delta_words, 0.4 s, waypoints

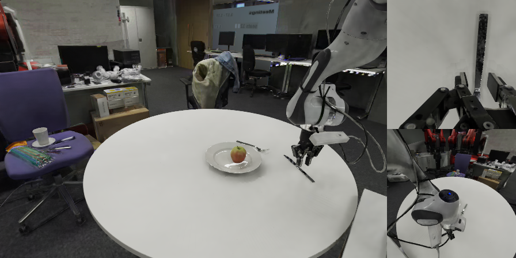R 463 527 759, 0 100 -1, -98 -1 -19, 34. Camera 560, 0 43 90, 100 1 0

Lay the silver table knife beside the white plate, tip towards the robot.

R right 1 down 2 away 3 tipaway 0 open 1
